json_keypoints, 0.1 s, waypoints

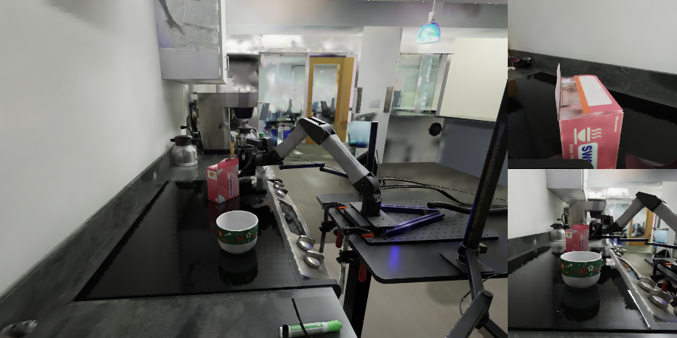R 498 -269 93, 84 53 -5, 53 -84 2, 73. Camera 500 814 441, -7 -95 -29, -100 8 0
{"arm": {"points": [396.2, -333.1, 98.5, 472.7, -229.8, 91.7, 522.3, -308.3, 93.3]}}

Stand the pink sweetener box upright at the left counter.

{"arm": {"points": [405.6, -327.8, 95.0, 481.5, -223.9, 88.9, 531.8, -303.1, 88.2]}}
